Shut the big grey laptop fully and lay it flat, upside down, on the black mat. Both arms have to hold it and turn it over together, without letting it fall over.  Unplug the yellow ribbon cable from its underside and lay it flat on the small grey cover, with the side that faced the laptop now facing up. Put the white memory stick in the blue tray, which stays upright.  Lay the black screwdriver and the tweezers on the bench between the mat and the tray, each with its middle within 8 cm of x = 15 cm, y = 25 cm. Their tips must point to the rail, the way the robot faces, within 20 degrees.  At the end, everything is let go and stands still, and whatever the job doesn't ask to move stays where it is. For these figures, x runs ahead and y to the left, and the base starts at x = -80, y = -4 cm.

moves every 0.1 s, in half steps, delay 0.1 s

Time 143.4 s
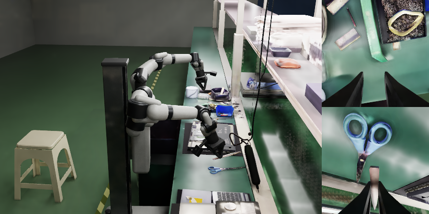C520 R569694609541591507465509593009e476625585 L575678821525596493471501404028e493619773

R502490578504504500492
R501492554
R501492548502502500492
R501492558502504500492
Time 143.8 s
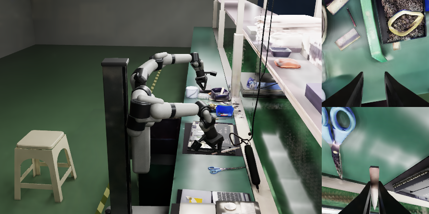C520 R569694620541591508468506595009e479625586 L575678821525596493471501404028e493619773

R502490578504504500492
R503490552
R503490550504500498492e518508498
R503492560504504498492e524508500
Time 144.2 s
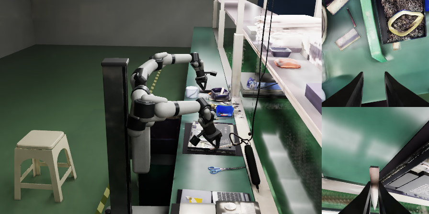C520 R569693632540591509470504595009e483625586 L576678821525596493471501404028e493619773

R500496576506506500492
R497500550
R503488552502500498492
R503490562502504498492
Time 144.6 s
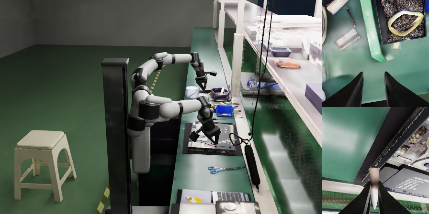C520 R569693643540591510474501597009e488626587 L576678821525596493471501404028e493619773

R504492578506504500492
R499494550
R501492550502502498492
R501494560502506500492
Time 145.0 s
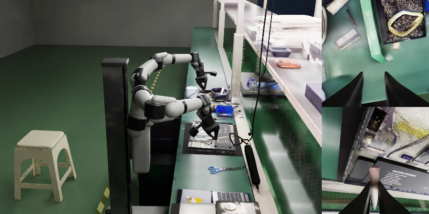C520 R570692654540591511478498597009e495627589 L576678821525596493471501404028e493619773

R500494580504504500492
R499494552
R497494550504502500492
R501494562504506500492
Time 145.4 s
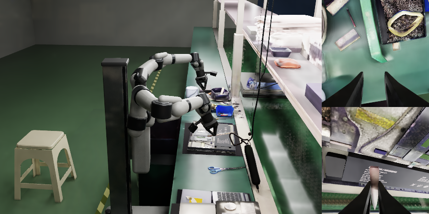C520 R571692666540591512481495598009e502628592 L576678821525596493471501404028e493619773

R500496578504504500492
R499496550
R499496548502502500492
R503496558504506500492
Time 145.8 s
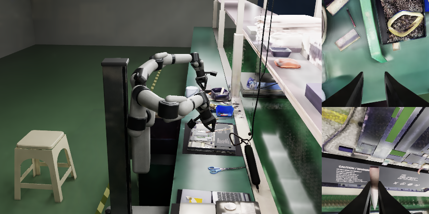C520 R570692678540591514484492598009e509630596 L576678821525596493471501404028e493619773

R502498578506504500492
R499498548
R501500544502504500492
R505500556502508500492
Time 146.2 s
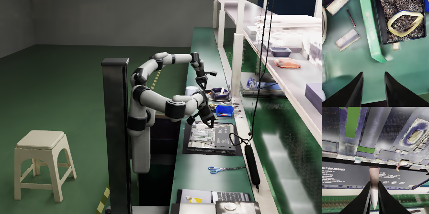C520 R571692689541590515487489599009e516631602 L576678821525596493471501404028e493619773

R500500576504504502492
R497500550
R503502546504504500492
R507502556504508500492
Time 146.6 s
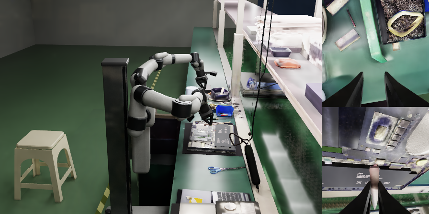C520 R571691701541590516490487599009e523633609 L576678821525596493471501404028e493619773

R500504574504506502492
R497502550
R499504546502504502492
R505504556504508502492
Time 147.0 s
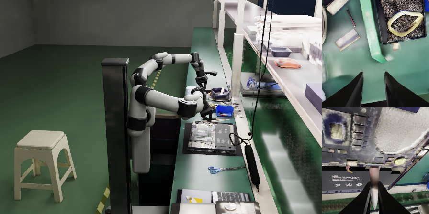C520 R572692713541590517493485599009e530636617 L576679821525596493471501404028e493619773

R502504574506506502492
R495504550
R499504546502504500492
R505504556502508500492
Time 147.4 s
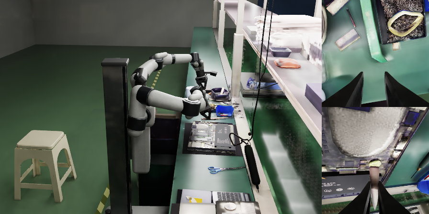C520 R572693724540590518497481598009e534638627 L576679821525596493471501404028e493619773

R504502574504506500492
R495502550
R499504548504502500492
R507508556504506502492
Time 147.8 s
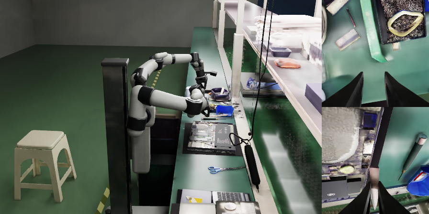C520 R572693736541589520500479598009e537640637 L576679821525596493471501404028e493619773

R503510566504506502492
R495520554504504500492
R497530536
R502532522
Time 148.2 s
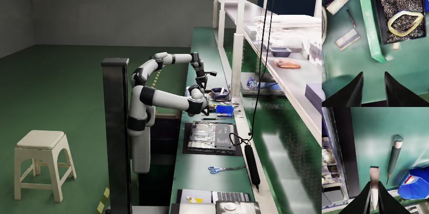C520 R572698746541589519503478597009e539643645 L576679821525596493471501404028e493619773

R504522514
R502518508
R502518502
R506514502
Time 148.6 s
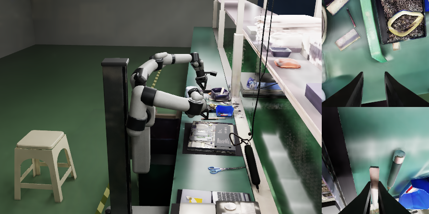C520 R572703748540589519503478597009e539646648 L576679821525596493471501404028e493619773

R504512502
R502512502
R504512502
R504510504
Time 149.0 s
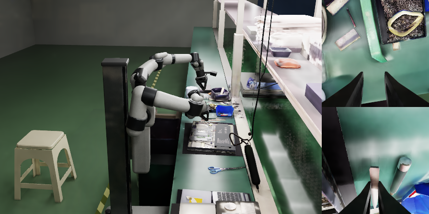C520 R572705747540589519503478597009e539647648 L576679821525596493471501404028e493619773

R504506502
R504500502
R504498502
R504498502
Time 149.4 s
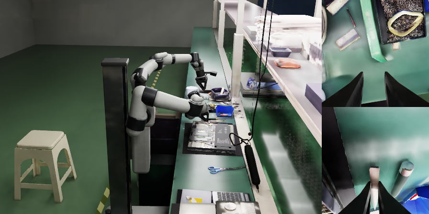C520 R572706747540589519504478597009e539647648 L576679821525596493471501404028e493619773

R504498502
R504498502
hold
hold
hold
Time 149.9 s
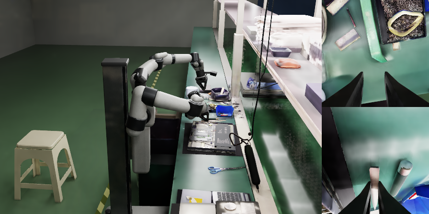C520 R572706748541589520503477597009e539647648 L576679821525596493471501404028e493619773

hold
R502500500500502500514
R502500500500502500513
R500500500500500500510
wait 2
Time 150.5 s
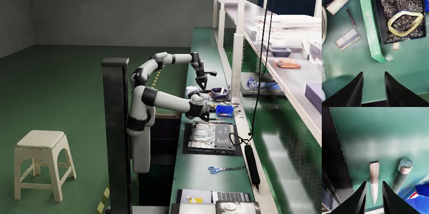C520 R573706748541589520504477597020e539647648 L576679821525596493471501404028e493619773

hold
R500486500
R500472500
R498448500
R496432494
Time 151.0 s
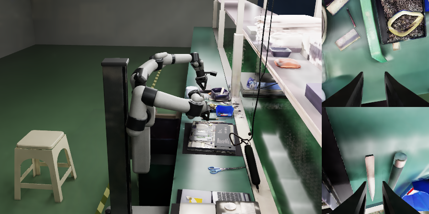C520 R573702748541589521504475597020e539646647 L576679821525596493471501404028e493619773

R476422487
R457422477
R453436475
R463446475
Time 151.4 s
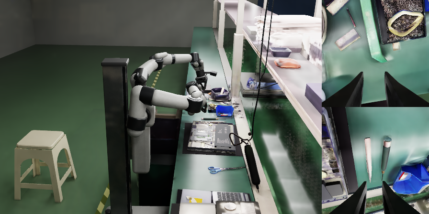C520 R566686746541589522503475597020e538640644 L576679821525596493471501404028e493619773

R476468479
R486476484e486464490
R494490490e488470496
R498492496
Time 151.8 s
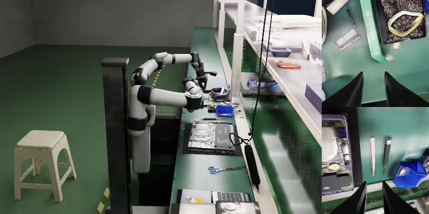C520 R563681743541589520504476597020e536635641 L576679821525596493471501404028e493619773

R496500498
R496502498
R496502498
R496502498
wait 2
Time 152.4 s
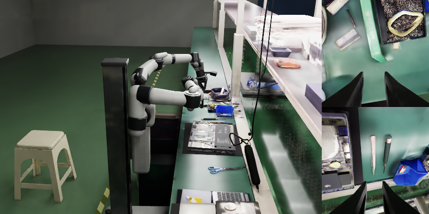C520 R563681743541589520504476597020e536634641 L576679821525596493471501404028e493619773

hold
hold
hold
hold
